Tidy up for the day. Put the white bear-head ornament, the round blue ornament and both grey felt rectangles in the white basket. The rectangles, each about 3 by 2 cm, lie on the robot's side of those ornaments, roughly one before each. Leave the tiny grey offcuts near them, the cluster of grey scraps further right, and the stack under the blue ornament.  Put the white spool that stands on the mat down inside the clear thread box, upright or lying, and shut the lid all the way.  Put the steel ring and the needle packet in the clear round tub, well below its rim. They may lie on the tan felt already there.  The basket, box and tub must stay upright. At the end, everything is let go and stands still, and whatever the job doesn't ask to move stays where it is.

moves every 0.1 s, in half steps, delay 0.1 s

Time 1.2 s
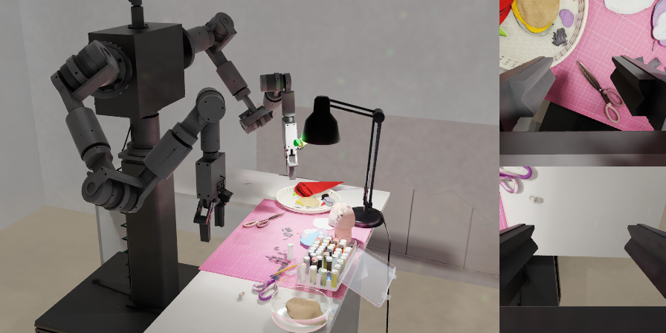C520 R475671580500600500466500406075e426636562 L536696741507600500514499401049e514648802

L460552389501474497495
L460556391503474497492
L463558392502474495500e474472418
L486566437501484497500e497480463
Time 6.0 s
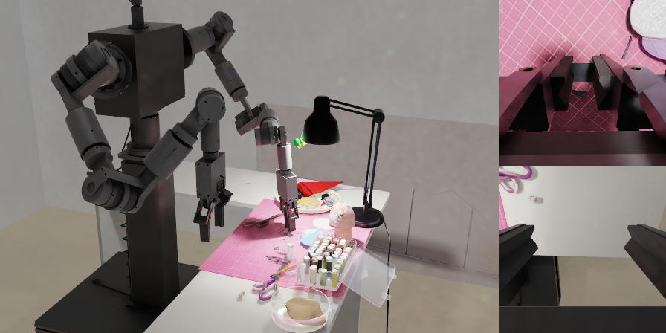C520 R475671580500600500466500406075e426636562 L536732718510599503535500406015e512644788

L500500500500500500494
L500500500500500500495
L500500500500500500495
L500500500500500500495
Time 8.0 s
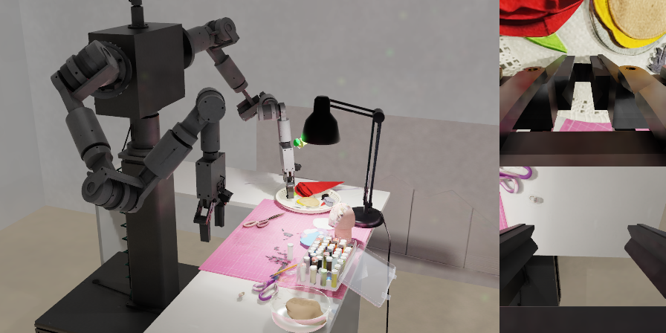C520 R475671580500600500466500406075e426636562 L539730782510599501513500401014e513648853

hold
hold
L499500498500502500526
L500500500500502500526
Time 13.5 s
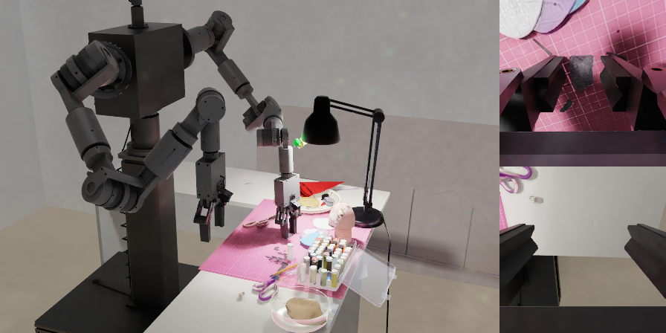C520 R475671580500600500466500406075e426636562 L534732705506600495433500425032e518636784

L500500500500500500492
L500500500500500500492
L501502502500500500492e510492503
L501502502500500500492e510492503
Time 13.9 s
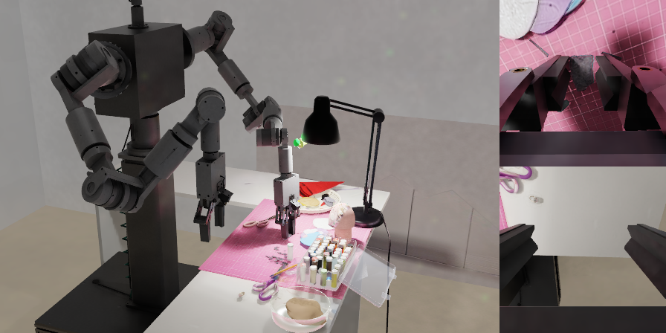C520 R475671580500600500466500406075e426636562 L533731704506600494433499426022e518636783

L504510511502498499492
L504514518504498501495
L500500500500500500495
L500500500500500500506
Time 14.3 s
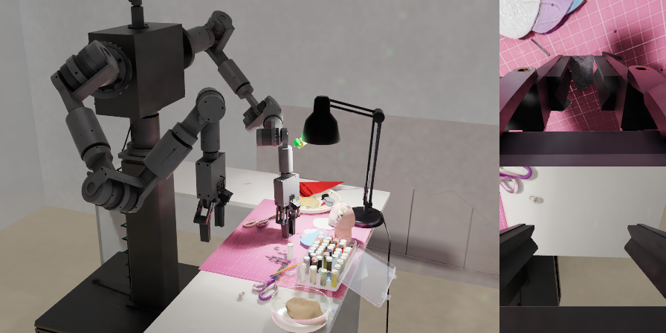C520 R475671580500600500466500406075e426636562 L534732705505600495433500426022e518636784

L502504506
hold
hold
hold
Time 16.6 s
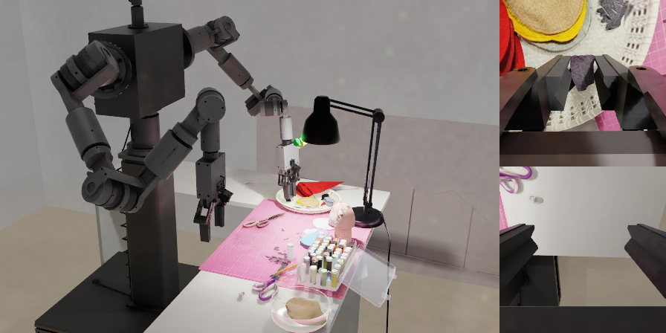C520 R475671580500600500466500406075e426636562 L540728774508599493433500426022e521641854

L500508500
hold
hold
L499500498497500499514
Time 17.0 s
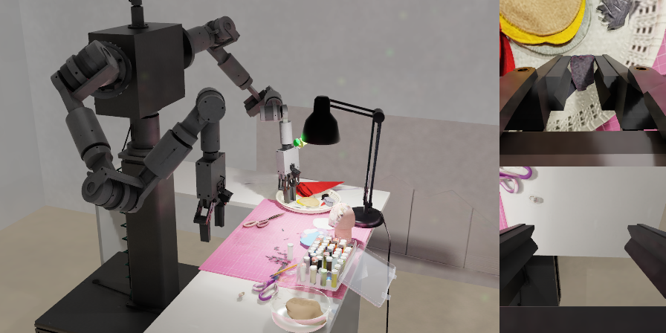C520 R475671580500600500466500406075e426636562 L539730774508599493433500426022e520642854

L500500500497500499513
L500500500500500500510
hold
hold
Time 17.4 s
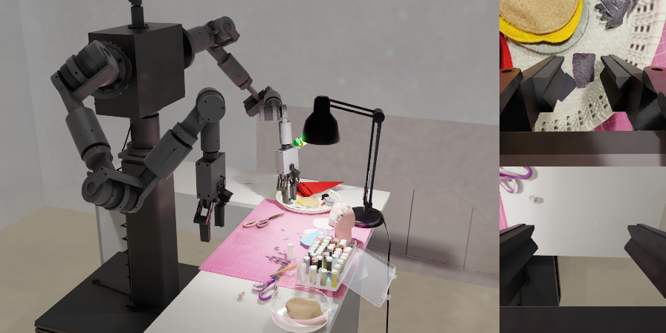C520 R475671580500600500466500406075e426636562 L539730774508599492433500426034e520642855

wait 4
L498470501
L500440500
L499436458495506491500
L495442417493512486500
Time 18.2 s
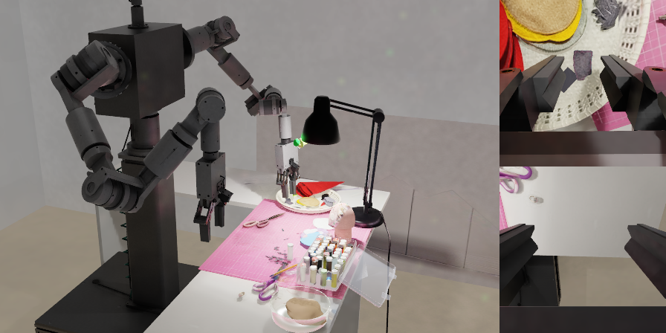C520 R475671580500600500466500406075e426636562 L539721772510599491432501427034e521642851

L491462388491516482500
L491480377491518480500e490532410
L489488376491520480500e482530411
L489486376491520480500
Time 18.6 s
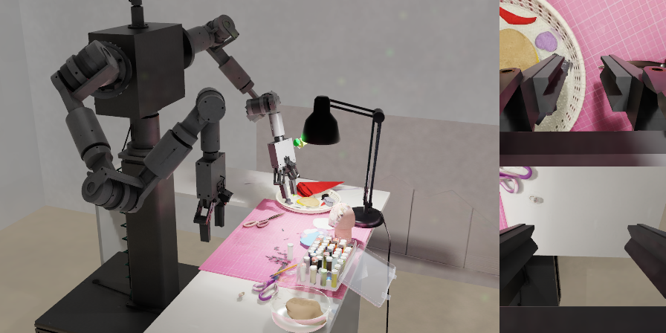C520 R475671580500600500466500406075e426636562 L537715747522596483424506436034e522645836

L491486376490520478496
L491486376490520478500
L489486376491518480495
L488486374491518480500
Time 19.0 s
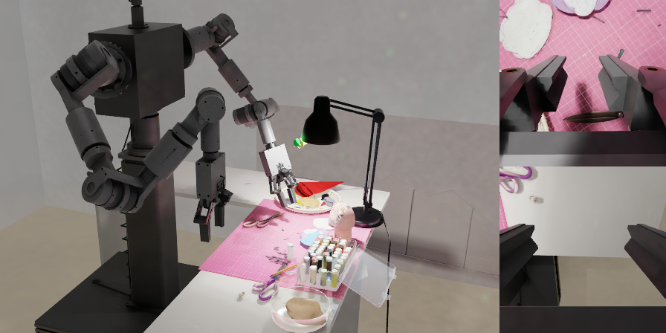C520 R475671580500600500466500406075e426636562 L535713722533591473417514446029e519647818

L493490375491520480500
L496496378491518482500
L511516409494510489500
L524534438498504494500
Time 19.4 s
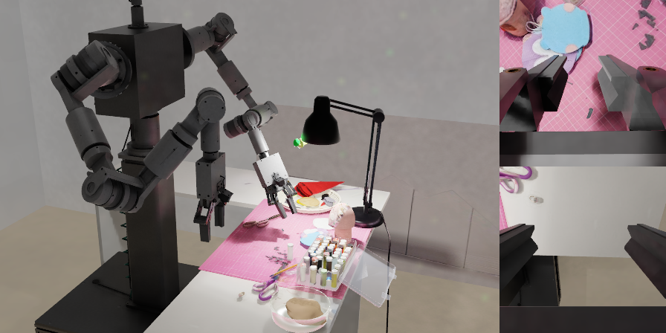C520 R475671580500600500466500406075e426636562 L534713698539584463413521455029e517646805

L517522470
L503504490
hold
hold
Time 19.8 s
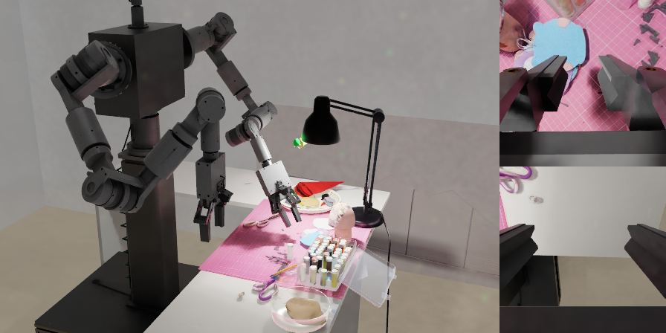C520 R475671580500600500466500406075e426636562 L537716695541584464414522455029e517645800

hold
L511514483
L523528468501502502500
L530536459
L533538456
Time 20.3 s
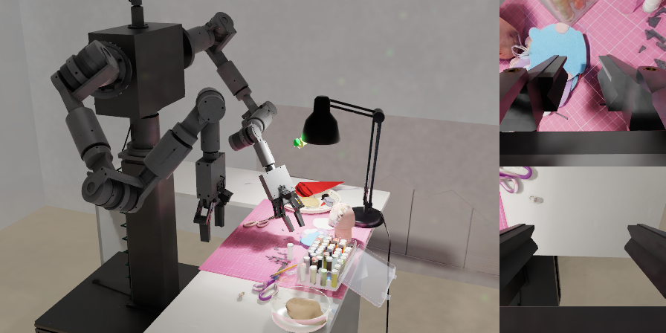C520 R475671580500600500466500406075e426636562 L542721690540584464413522456029e516644796

L529536457
L528532460
L515518477
L504502492
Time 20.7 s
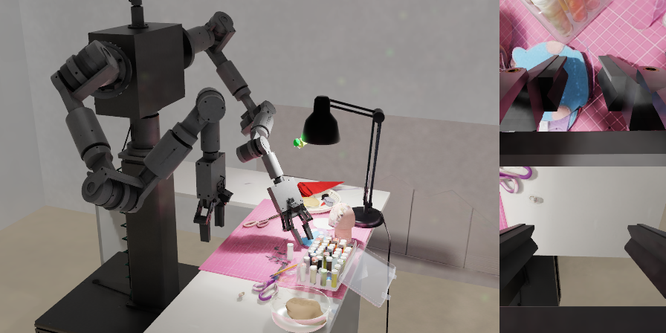C520 R475671580500600500466500406075e426636562 L547728683540584464413522455029e515642790

hold
hold
hold
L497500499
L496502499
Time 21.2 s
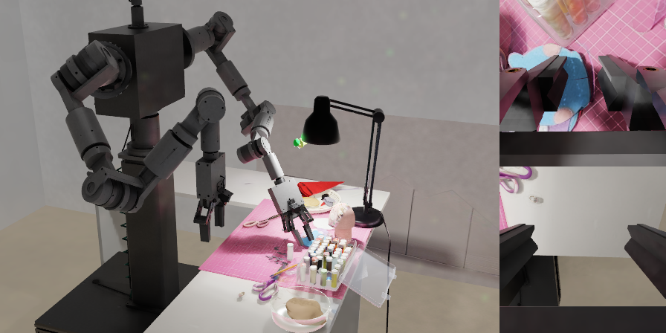C520 R475671580500600500466500406075e426636562 L547728682540584464413522456029e514642789

L496504499
L496502501
hold
L500502500e507494495
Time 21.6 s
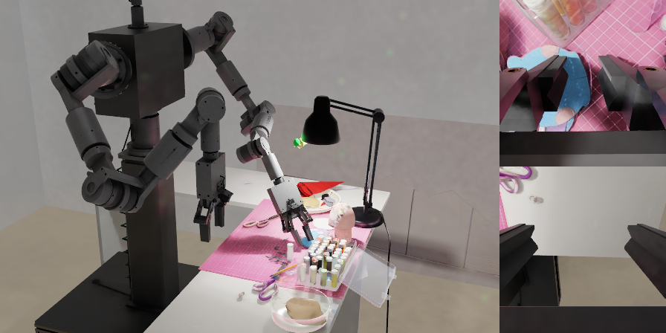C520 R475671580500600500466500406075e426636562 L546728682540584463413522456029e514642789

L500504500e505494496
hold
hold
hold
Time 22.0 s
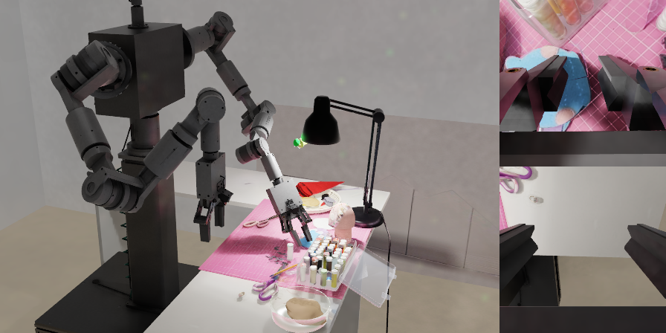C520 R475671580500600500466500406075e426636562 L546728682540584463413522456029e515642788

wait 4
L500502500501500502471
L500502500501500502471
L500502500500500500482
L500500500502500499492
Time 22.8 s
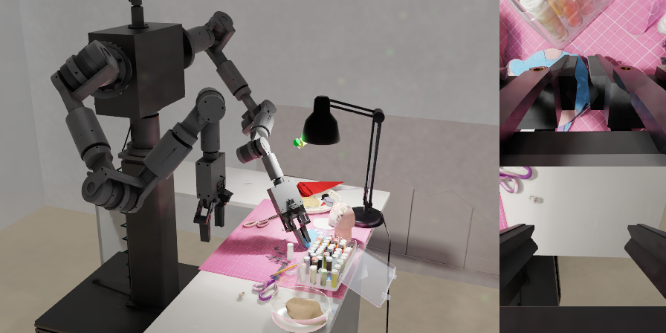C520 R475671580500600500466500406075e426636562 L546728681540584463413522456009e515641788

L500500500500500500492
L500500500500500500492
hold
L500500500
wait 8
L505468502
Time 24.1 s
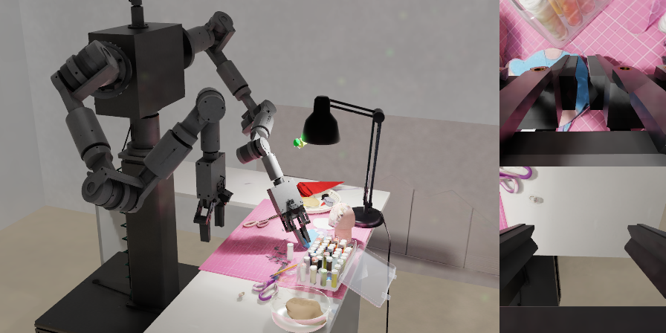C520 R475671580500600500466500406075e426636562 L546728682540584464413522456008e516641789

L508436505
L502410516
L493394526
L487398552500502500492
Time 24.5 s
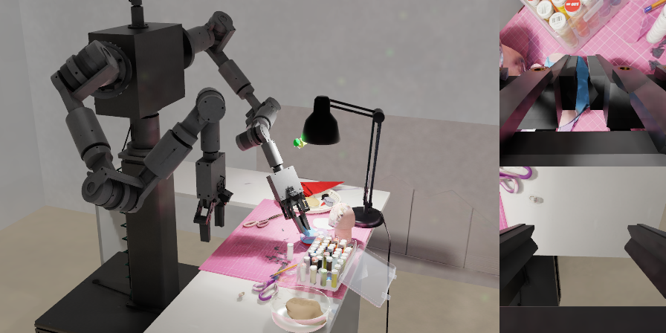C520 R475671580500600500466500406075e426636562 L545711685539585464413522456008e521639793

L482406575501504502492
L500444604504506505492
L515478622504510505492
L525498633505510507492
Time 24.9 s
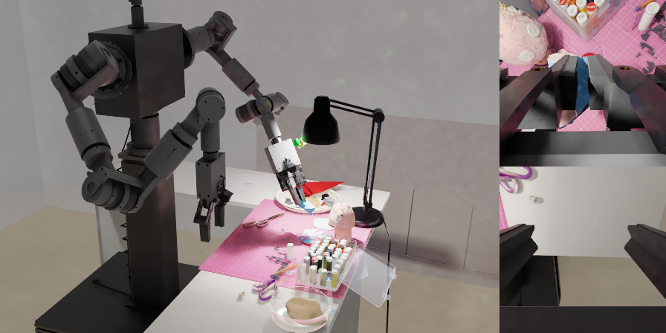C520 R475671580500600500466500406075e426636562 L544698704535586463410520462008e529636809

L525502632505510507492
L531502631505510507492
L537502629505512507492
L542502627505510507492e499470637
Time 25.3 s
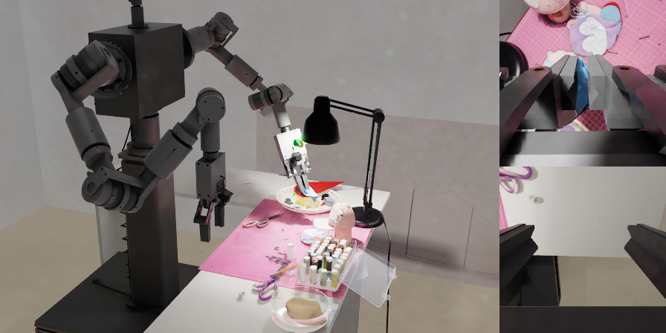C520 R475671580500600500466500406075e426636562 L550698732527589463406517471008e534632837

L544502627505510507492e490466631
L548504625503510508492
L552502624503510508492
L541508617505508507492
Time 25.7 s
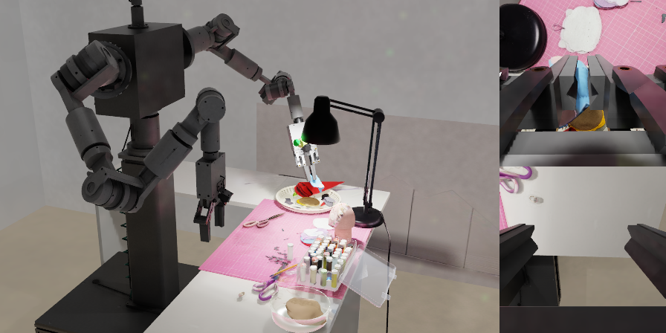C520 R475671580500600500466500406075e426636562 L560698757519591463403513480008e532623863

L528512611504506505492
L499526592e460476576
L479536576e452494562
L454542542
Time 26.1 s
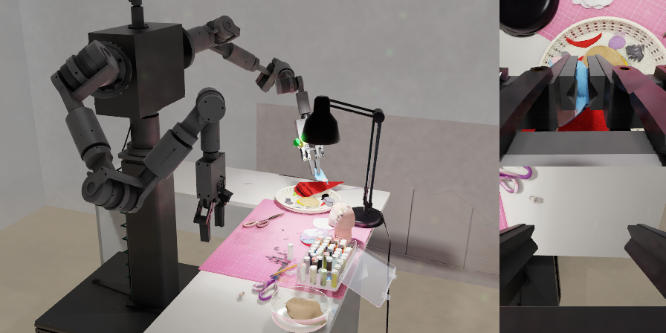C520 R475671580500600500466500406075e426636562 L561703776516592464402510483008e527616879

L440544518
L434540499
L433538497
L433532492
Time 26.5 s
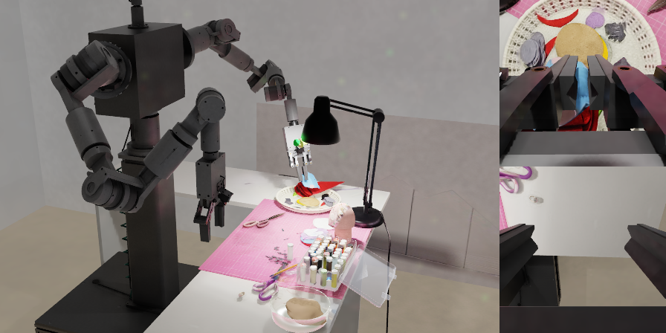C520 R475671580500600500466500406075e426636562 L549711778517592464402511482008e520621883

L435526490e458546496
L438530488e457548494
L445534490
L457540492
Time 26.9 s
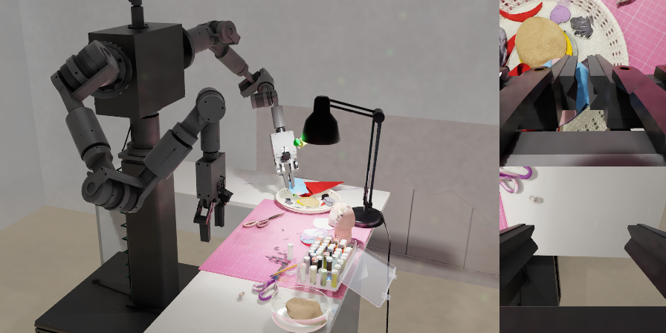C520 R475671580500600500466500406075e426636562 L537717776517592464402511483008e513629882

L466544493
L482526496
L493508498
hold
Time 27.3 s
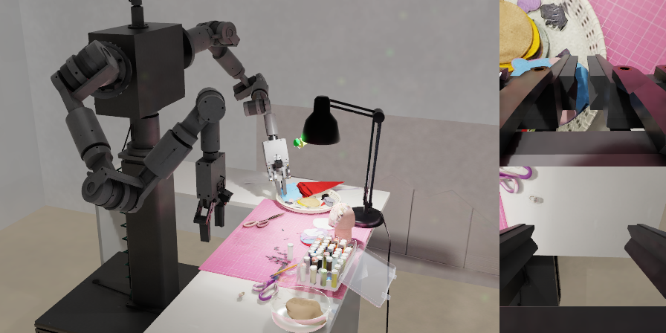C520 R475671580500600500466500406075e426636562 L532723775516592464402511483008e509633881

hold
hold
L502498499500500500519
L500500500500500500519
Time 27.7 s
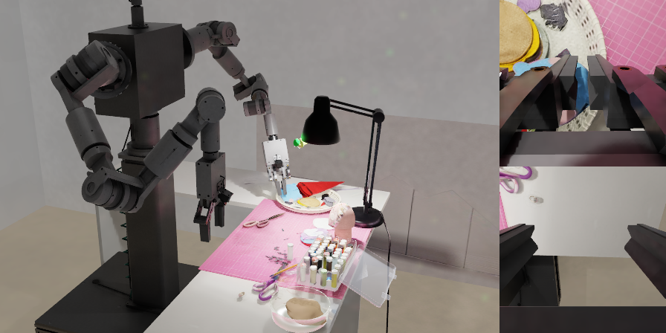C520 R475671580500600500466500406075e426636562 L532723775516592464402511483009e509633881

L500500500500500500517
hold
hold
hold
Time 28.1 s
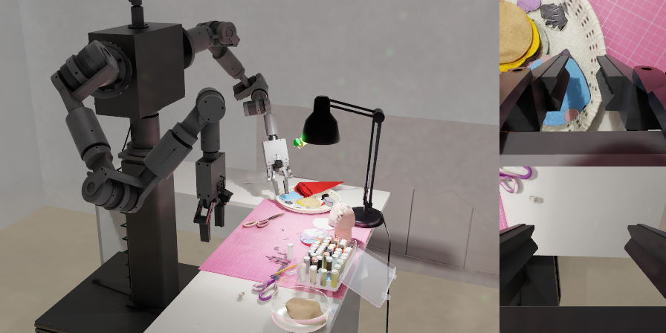C520 R475671580500600500466500406075e426636562 L532723775516592464402511483026e509633881

hold
hold
hold
L502468499
L503436497
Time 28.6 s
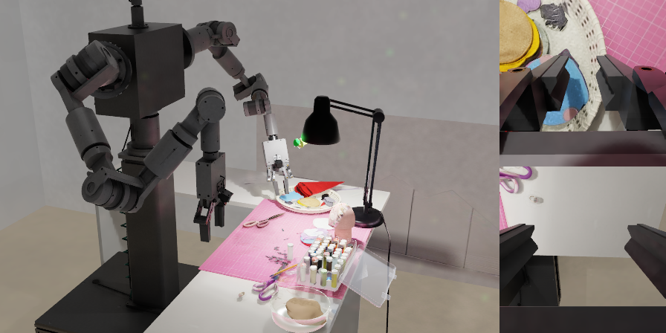C520 R475671580500600500466500406075e426636562 L530721775515592464402510483026e511632880

L536444464495510504500
L570462430492520507500
L587476413493520509500
L592488407491522510500e569496420
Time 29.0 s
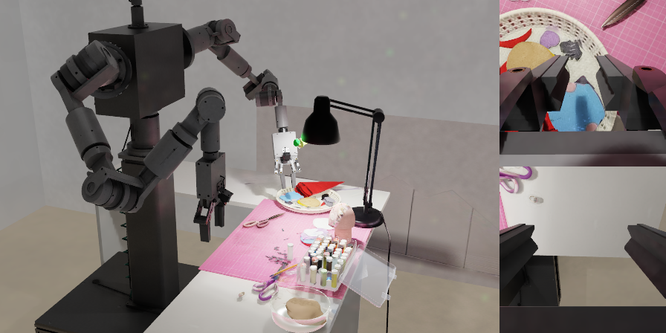C520 R475671580500600500466500406075e426636562 L543713764508591460400506494026e522628873

L590496403490522508500e560502412
L583500400491518510500
L550520416494512507500
L519536429
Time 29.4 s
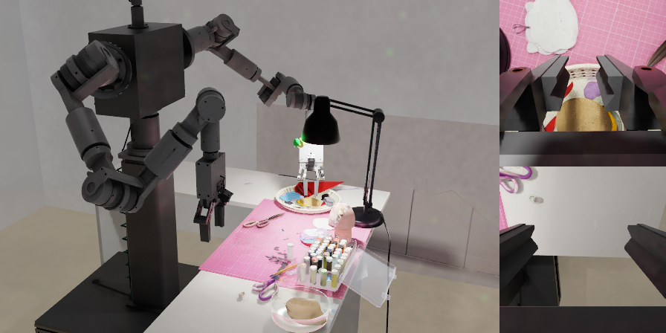C520 R475671580500600500466500406075e426636562 L560713745497589454400501508026e533628857

L500528464
L498506488
hold
hold
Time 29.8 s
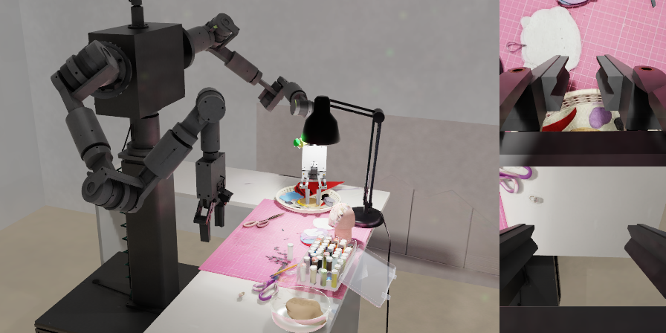C520 R475671580500600500466500406075e426636562 L558718741496589455400499509026e534631849

hold
L502516482
L500530466
L498536454
L500540453
L498538454
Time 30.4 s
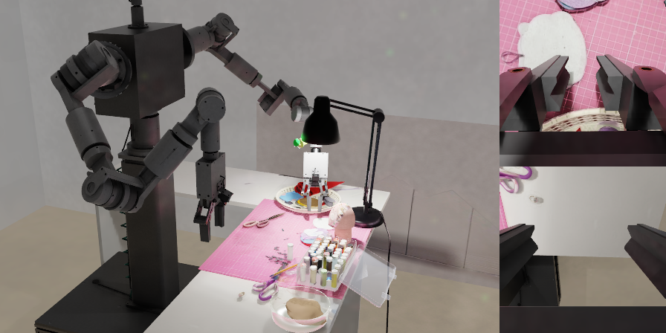C520 R475671580500600500466500406075e426636562 L559725733496589454400500508026e533634842

L499536456
L499520475
L499504492
hold
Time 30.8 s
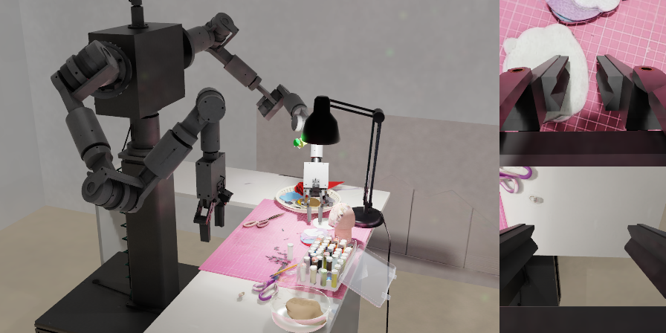C520 R475671580500600500466500406075e426636562 L559730727496589454400500508026e532636835

hold
L498500501
L496502501
L494502502
L496502501
L500504500
L500504500
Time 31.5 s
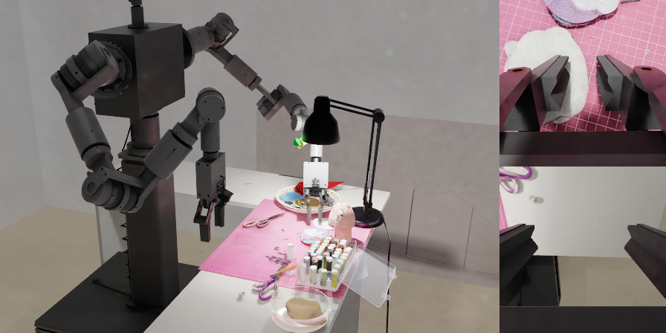C520 R475671580500600500466500406075e426636562 L559730727496589454400500508026e532636835

L500504500
hold
L500502500
L498504501
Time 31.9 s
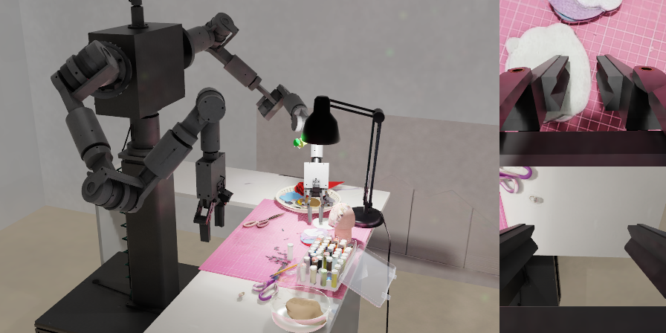C520 R475671580500600500466500406075e426636562 L559730727497589454400500508026e532636835

L500504500
hold
hold
hold
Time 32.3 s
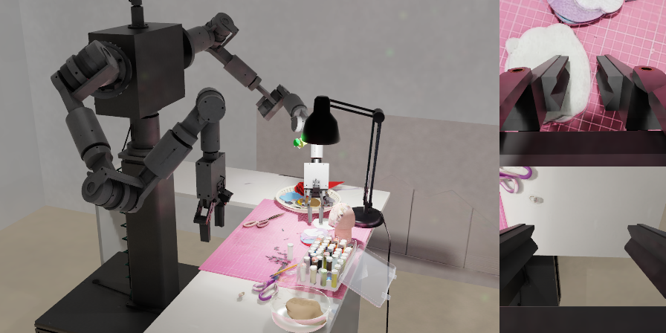C520 R475671580500600500466500406075e426636562 L559730727497588453400501508026e532636835

L499500503500502500474
L498502501500502500474
L500502500500500500484
L501502502500500500492
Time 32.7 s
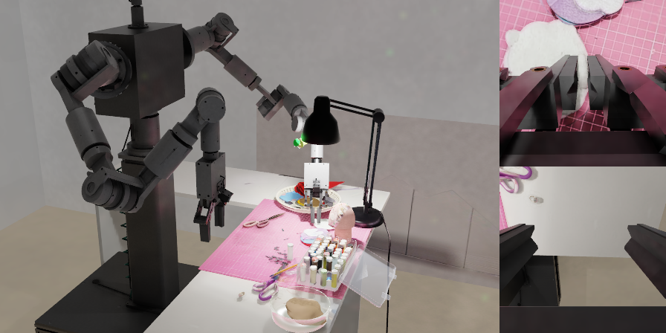C520 R475671580500600500466500406075e426636562 L560730726497588453400501509008e532636835

L499500503500500500492
L499500503500500500492
hold
hold
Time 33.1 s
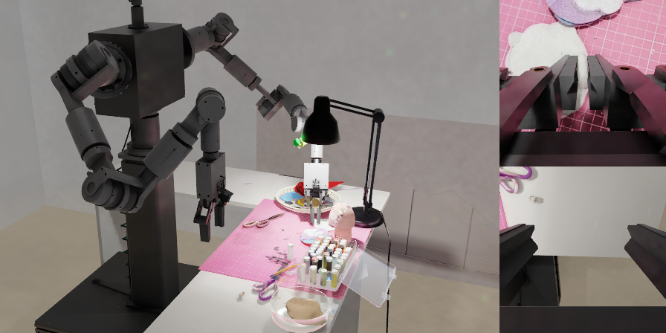C520 R475671580500600500466500406075e426636562 L559730726497588453400501510008e532636835

L500500500
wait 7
L504470501
L509438501
L504412511
L498394518
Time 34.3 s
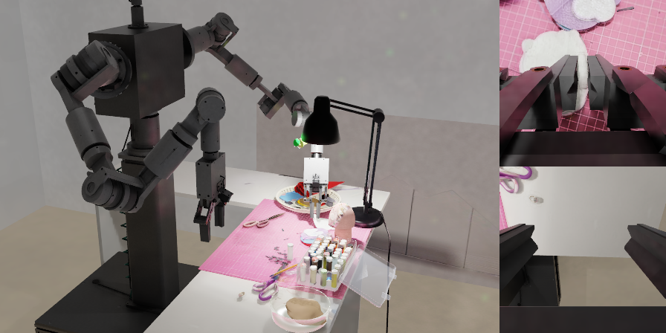C520 R475671580500600500466500406075e426636562 L558720728496589454400500510008e535633839

L490390538
L483390553501496497492
L499418584504486494492
L516446607507478491492e481482588
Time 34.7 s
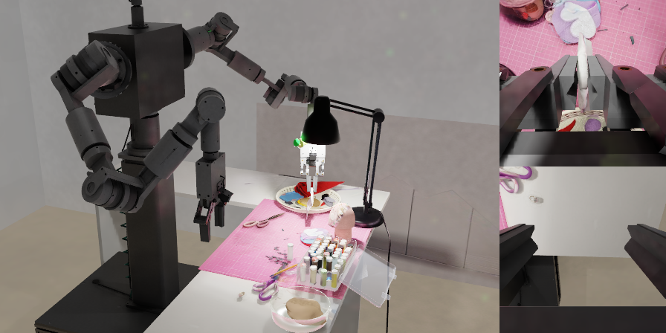C520 R475671580500600500466500406075e426636562 L557698738499589454400502505008e537626851

L530478623511470490492e470490588
L535498626513468489492
L524514617510476492492
L511520605506482493492
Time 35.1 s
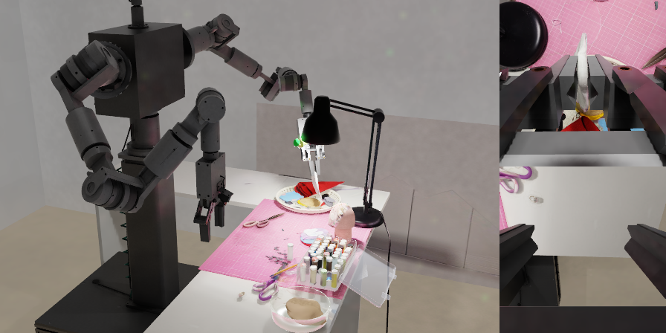C520 R475671580500600500466500406075e426636562 L562696763514592462402509485008e531622868

L491530586505490496492
L474538569
L452542539e452518537
L440540516e453534517
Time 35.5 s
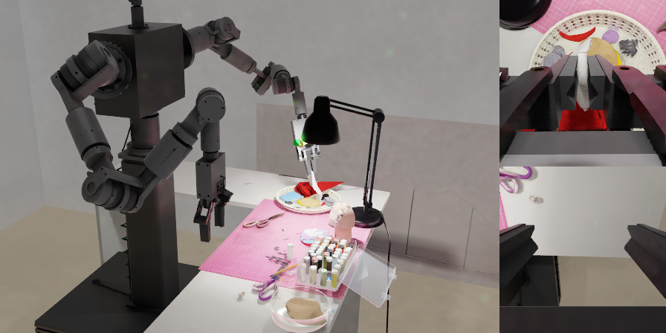C520 R475671580500600500466500406075e426636562 L559703777518592465403512481008e523622879

L432540501
L436538500
L435534498
L437530495
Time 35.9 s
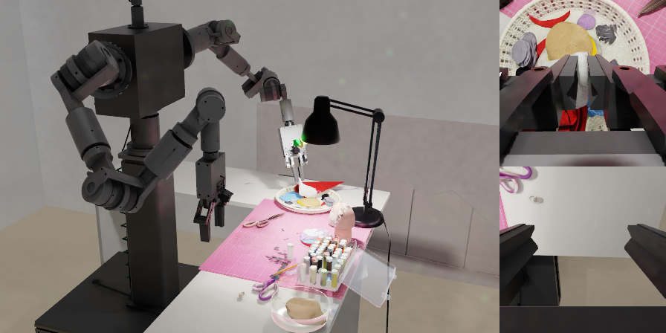C520 R475671580500600500466500406075e426636562 L545711777518592465403511480008e514628881

L442534493
L449536495e452538496
L458542496e452536496
L464546496
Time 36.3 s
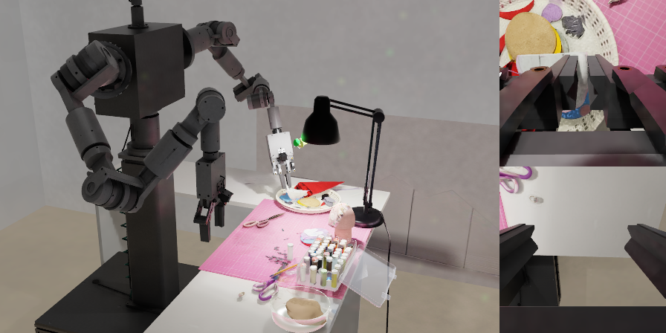C520 R475671580500600500466500406075e426636562 L534718776517592465403511481008e507634881

L480526499
L494506500
hold
hold
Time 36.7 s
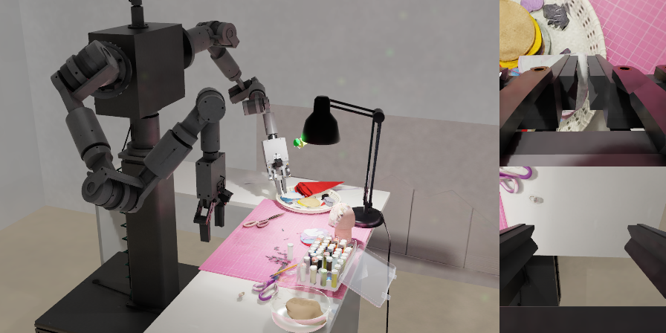C520 R475671580500600500466500406075e426636562 L532722775517592465402511481008e504637880

hold
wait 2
R505522515499484498493 L500500500500500500519
R512544532501468496493 L500500500500500500519
R513568548501454496484 L500500500500500500517
